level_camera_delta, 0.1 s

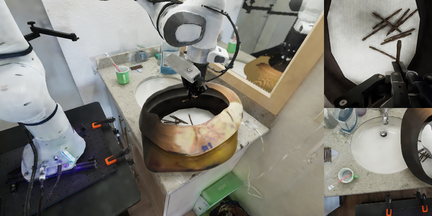R 129 410 498, 0 100 0, -57 0 82, 5. Camera 565, 2 69 72, 100 -3 0

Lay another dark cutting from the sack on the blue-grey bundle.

R478459535501501497496
